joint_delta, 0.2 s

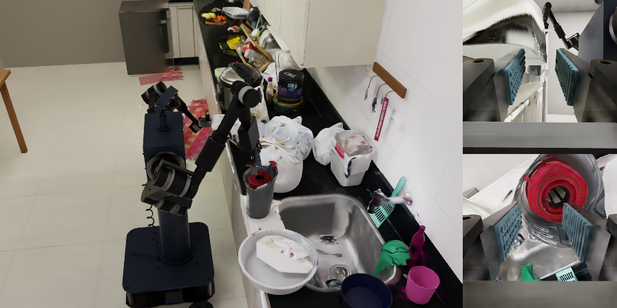R joints 58 52 -52 106 133 -131, 400 -413 487, 21 4 -98, 46 88 13, 41. L joints 57 -1 -82 -21 -117 -39, 304 404 210, 10 -90 43, -99 -10 1, 30. Torso joints 0. Base. Head -24 33. Camera 126 -1681 1433, 11 82 -56, 99 -14 0

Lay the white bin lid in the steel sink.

R500500500500500500502 L493482465501519500502 B500500500
